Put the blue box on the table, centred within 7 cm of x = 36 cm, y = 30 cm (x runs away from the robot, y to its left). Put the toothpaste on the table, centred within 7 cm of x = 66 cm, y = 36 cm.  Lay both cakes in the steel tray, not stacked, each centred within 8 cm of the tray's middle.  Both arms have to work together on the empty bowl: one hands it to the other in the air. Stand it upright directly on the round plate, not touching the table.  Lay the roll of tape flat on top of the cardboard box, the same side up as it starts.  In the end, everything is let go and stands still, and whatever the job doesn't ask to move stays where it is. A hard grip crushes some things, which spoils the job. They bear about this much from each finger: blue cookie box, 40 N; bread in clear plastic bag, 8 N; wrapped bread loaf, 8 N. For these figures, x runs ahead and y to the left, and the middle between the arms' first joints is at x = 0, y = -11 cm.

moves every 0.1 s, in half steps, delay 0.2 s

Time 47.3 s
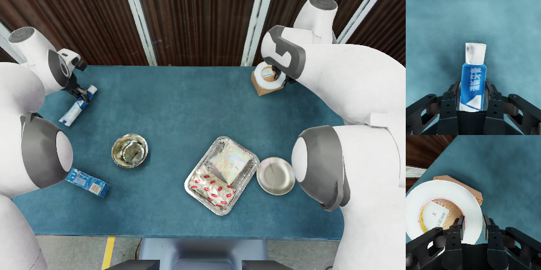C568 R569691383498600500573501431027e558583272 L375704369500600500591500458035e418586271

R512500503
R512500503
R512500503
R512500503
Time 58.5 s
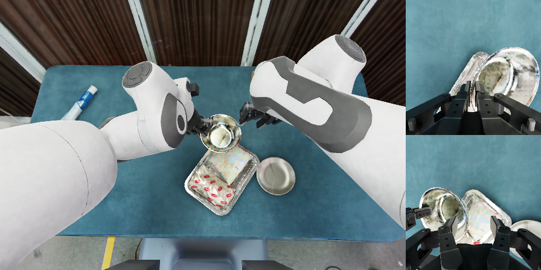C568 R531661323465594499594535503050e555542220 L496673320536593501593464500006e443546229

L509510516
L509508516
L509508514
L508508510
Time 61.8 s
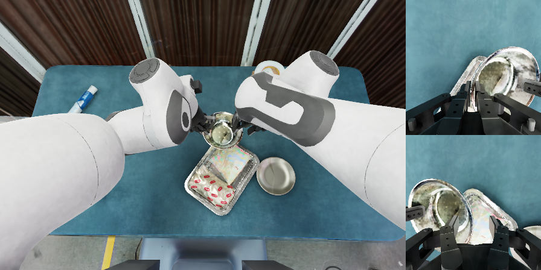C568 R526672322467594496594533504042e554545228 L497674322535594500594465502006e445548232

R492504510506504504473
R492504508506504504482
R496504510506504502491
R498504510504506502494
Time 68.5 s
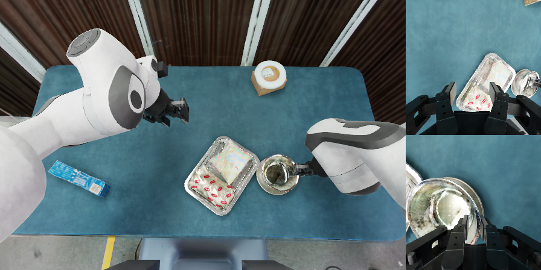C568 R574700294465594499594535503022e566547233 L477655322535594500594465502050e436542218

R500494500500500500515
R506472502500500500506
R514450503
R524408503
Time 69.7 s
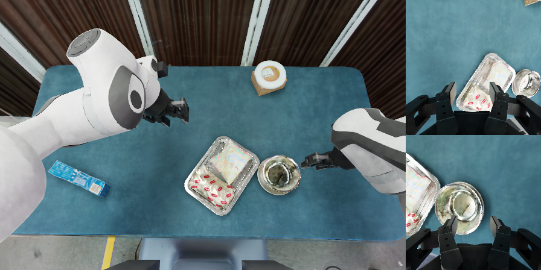C568 R580679296466594502594534504050e563541216 L477655322535594500594465502050e436542218

R497488486494500502500
R498488490
R500488496
R498490500
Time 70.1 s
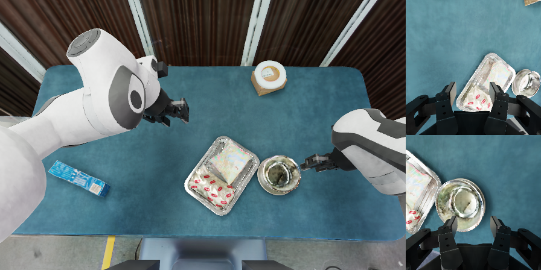C568 R579679294466594499594534503050e563541215 L477655322535594500594465502050e436542218

R498494502
R498498502
hold
hold
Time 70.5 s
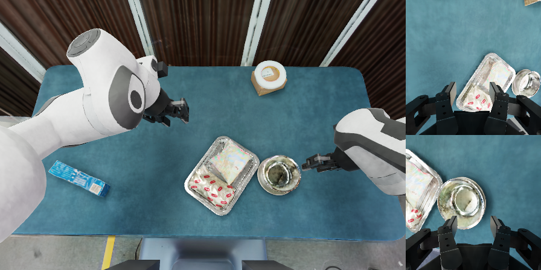C568 R579678294465594499594535503050e563541214 L477655322535594500594465502050e436542218

hold
hold
hold
hold
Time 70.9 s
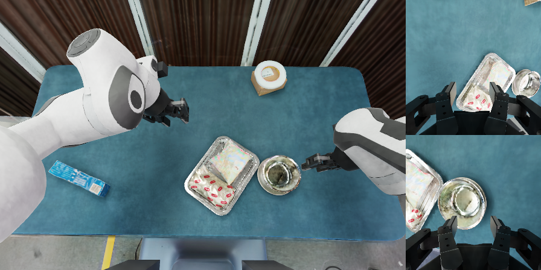C568 R579678294465594499594535503050e562541214 L477655322535594500594465502050e436542218

hold
hold
hold
hold
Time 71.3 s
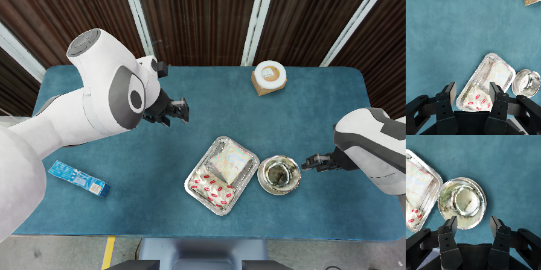C568 R579678294465594499594535503050e562541214 L477655322535594500594465502050e436542218

hold
hold
hold
hold
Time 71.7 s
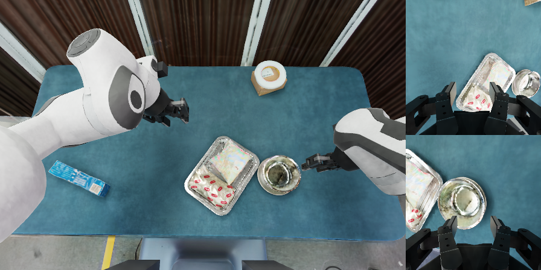C568 R579678294465594499594535503050e562541214 L477655322535594500594465502050e436542218

done
